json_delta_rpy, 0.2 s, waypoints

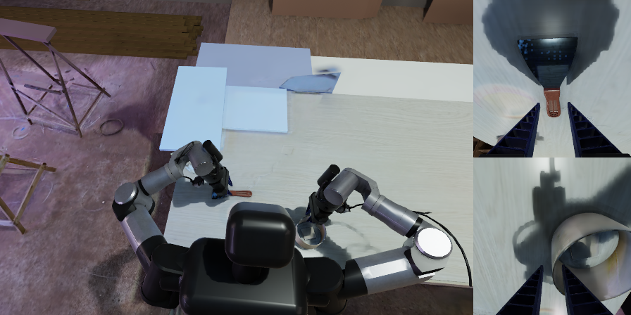R 276 -246 106, -1 9 -100, -100 -7 1, 27. L 379 75 92, 2 -34 -94, 100 4 1, 41. Camera -112 16 1140, 53 4 -85, 8 -100 1

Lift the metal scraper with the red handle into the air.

{"right": {"rotation": {"roll": 0.0, "pitch": 0.0, "yaw": -0.1}, "grip": 0.27}, "left": {"position": {"x": -1.1, "y": -6.0, "z": -20.9}, "rotation": {"roll": 0.1, "pitch": 0.4, "yaw": 0.0}, "grip": 0.37}}
